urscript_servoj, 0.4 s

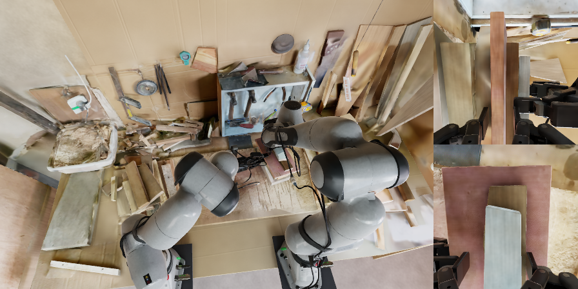R joints 2 0 0 -142 0 141 -11, 473 -287 127, 0 0 -100, 21 -98 0, 75. L joints -68 43 30 -126 -149 95 64, 452 -230 107, 23 -97 -3, 2 -3 100, 35. Camera -153 49 1174, 55 -2 -83, -8 -100 -2
servoj([0.0327, 0.0058, 0.0056, -2.4722, 0.0082, 2.4681, -0.1923]) # right
rq_move(43) # right
servoj([-1.1787, 0.7444, 0.5210, -2.1918, -2.5966, 1.6554, 1.1221]) # left
rq_move(155) # left

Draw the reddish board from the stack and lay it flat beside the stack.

rq_move(55) # right
servoj([-1.1786, 0.7484, 0.5168, -2.1870, -2.5983, 1.6566, 1.1293]) # left
rq_move(166) # left
